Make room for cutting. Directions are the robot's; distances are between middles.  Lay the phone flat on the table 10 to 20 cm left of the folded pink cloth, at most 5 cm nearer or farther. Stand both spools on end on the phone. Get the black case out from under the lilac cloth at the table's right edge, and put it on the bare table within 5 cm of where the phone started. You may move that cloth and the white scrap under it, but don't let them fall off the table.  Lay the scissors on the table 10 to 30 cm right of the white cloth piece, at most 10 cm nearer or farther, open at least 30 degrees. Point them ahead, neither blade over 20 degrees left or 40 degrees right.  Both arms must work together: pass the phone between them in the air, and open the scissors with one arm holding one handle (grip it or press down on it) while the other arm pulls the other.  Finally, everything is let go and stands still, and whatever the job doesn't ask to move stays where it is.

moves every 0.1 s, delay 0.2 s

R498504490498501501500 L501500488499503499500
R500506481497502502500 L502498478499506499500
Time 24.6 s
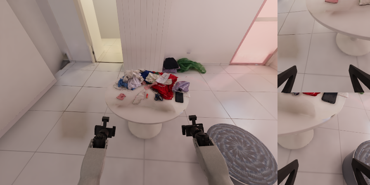C542 R587687365509561579599485500089e578656213 L436686362489560579599517501089e447656209 E500542

R497509471496502504500 L502500466498508498500
R497514465495503504500 L500502461497508498500
R500512468495503504500 L500502465497508498500
R498511469495503504500 L500500466497508499500
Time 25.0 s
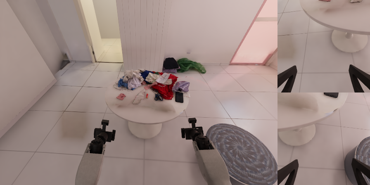C542 R585689358508564576599488500089e576656208 L439685354497561579599514493089e443655202 E500542

R499510468495503504500 L501499464497508498500
R499509470495503504500 L501497466498508498500
R499511468495503503500 L500500464498508498500
R499511468495503503500 L502500463498509498500
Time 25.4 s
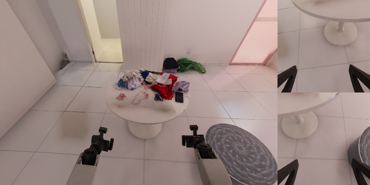C542 R583694345506570571600494497089e572656198 L440685340508564576598509481089e435651190 E500542

R499510469496503503500 L500500464498508498500
R500509476496503503500 L501499467498508498500
R501506482497503502500 L502499471498507499500
R502504487498502501500e506497490 L501498475498506499500
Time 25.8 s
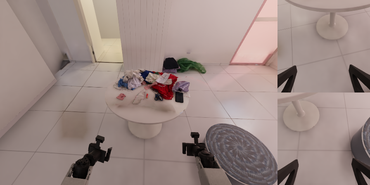C542 R581698333505575566600498495089e569654190 L441686325519567572596505471089e428646178 E500542

R502501491499502501500e510498492 L501498480499505499500
R506500494 L500498487500504499500
R505499498 L501498490500503499500
R502499499 L500498491500503500500
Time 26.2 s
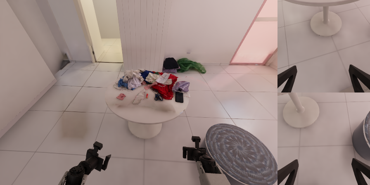C542 R581700328505577564600500492089e569653185 L442686316525568569593502464089e423641171 E500542

R502499500 L500497492e489492494
R503499501 L500498492500502500500
R502499501e510500500 L500498493500503499500
R502498501e511500500 L501498493
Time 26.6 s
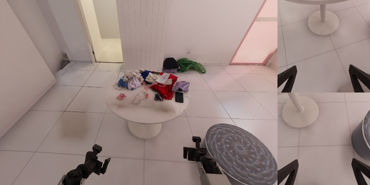C542 R581700328505577564600500492089e570653185 L442686313528569567592501461089e421639168 E500542

R503499501 L500498494500502500500
R503499501 L500498496
L500498499
L500498501
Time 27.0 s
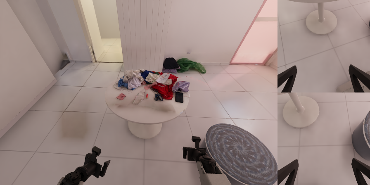C542 R581700328505577563600500492089e572653185 L442686310530569566591499460089e419637166 E500542

L500498502
L500498502
L500498501
hold
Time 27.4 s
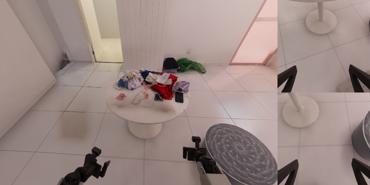C542 R581700328505577563600500492089e572653185 L442686309530569566591500459089e419637165 E500542

hold
B505500500
B510500499
B514501498
B518501498
B519501498
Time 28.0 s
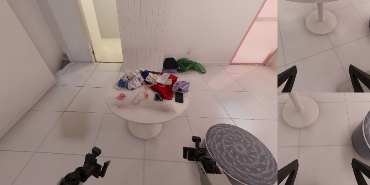C542 R581700328505577564600500492089e572653185 L442686310530569566591500459089e419637166 E500542

B520501498
B520501497
B520501497
B520502497
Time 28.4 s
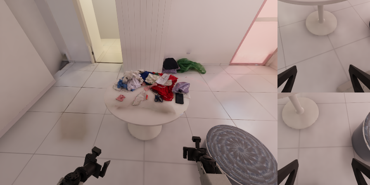C542 R583700327506577563600500491089e573653184 L444685309531569566591500458089e419636166 E500542

B520502497
B520502498
B520502498
B520501497
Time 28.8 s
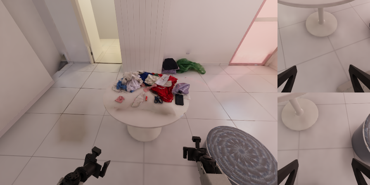C542 R582700328506577563600500491089e572653185 L443686311531569566591500458089e418636167 E500542

B520501497
B520501497
B521502497
B521502497
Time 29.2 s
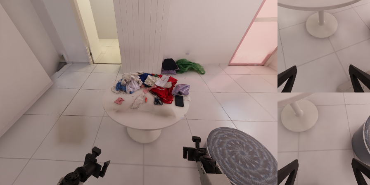C542 R583700328506577563600500491089e573653185 L444686311531569566591500458089e419636167 E500542

B521502497
B520502498
B520501498
B520501497
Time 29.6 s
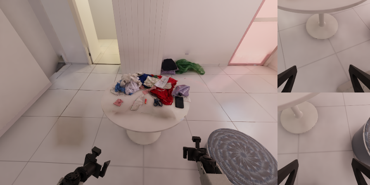C542 R580700331506577563600500491089e569653188 L441686314531569566591500458089e415637171 E500542

B520501497
B520501497
B520501497
B520502498
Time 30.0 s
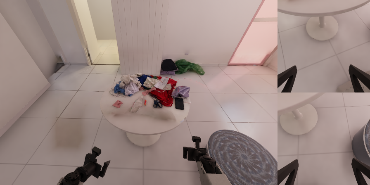C542 R585699327506577563600500491089e574652184 L446685310531569566591500458089e420636167 E500542

B520502498
B520502497
B520502497
B520501497
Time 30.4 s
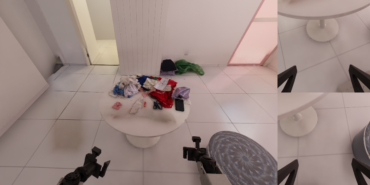C542 R581698331505577564600500493089e574651188 L443684312530569566591500459089e420635167 E500542

B520501497
B520501498
B520501498
B520501497
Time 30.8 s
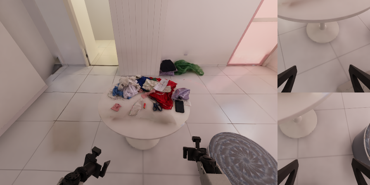C542 R584701327505577563600500491089e574654184 L445687310531569566591500458089e420638166 E500542

B520501497
B520501497
B520501497
B520501498
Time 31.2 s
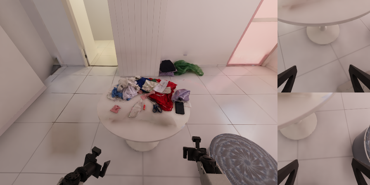C542 R585700327506577563600500491089e575653184 L446686310531569566591500458089e421637166 E500542

B520501497
B520501497
B520501497
B520501498
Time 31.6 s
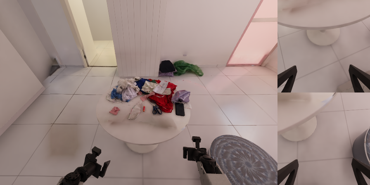C542 R585699327505577564600500491089e575652184 L446685309530569566591500458089e421636165 E500542

B520501498
B520501498
B520501497
B520501497
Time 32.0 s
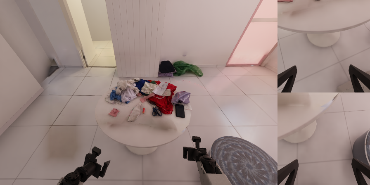C542 R583698326506577563600500490089e572651184 L444684310531569566590500457089e418634167 E500542

B520501497
B520501497
B520501497
B520500497
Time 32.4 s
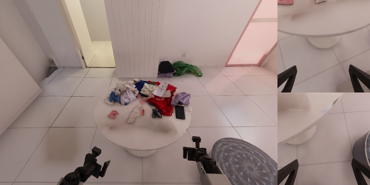C542 R582698323507577563599500489089e569651180 L442684308532569565590500456089e415635165 E500542

B521500498
B521500498
B521500497
B520500497
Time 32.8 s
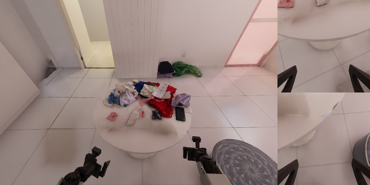C542 R584700327506577563600500491089e574653184 L445685310531569566591500458089e420636167 E500542

B520500497
B520500498
B520500498
B520500497
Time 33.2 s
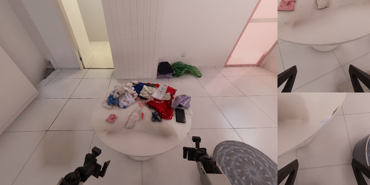C542 R582701328505577564600500492089e574654185 L444687309530569566591500459089e420638165 E500542

B520500497
B520500497
B520500497
B520500498
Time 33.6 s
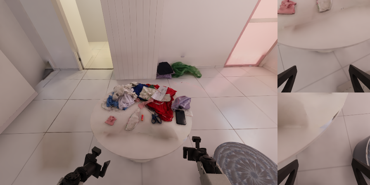C542 R582702330506577563600500491089e571655187 L443688313531569566591500458089e417639169 E500542

B520500498
B520500497
B520500497
B520500497
